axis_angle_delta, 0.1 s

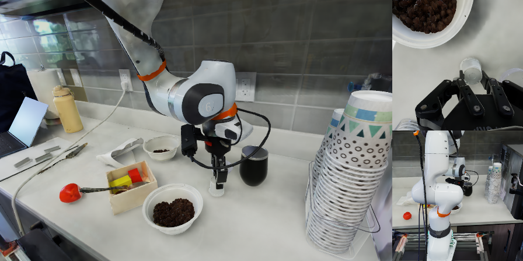R 481 -117 43, 1 0 -100, 80 59 0, 33. Camera 59 -323 425, 76 50 -41, 53 -85 -4

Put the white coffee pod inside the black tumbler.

position: -0.3 0.0 -0.1; rotation: 0.55 0.82 0.17 0.2; gripper: 0.0
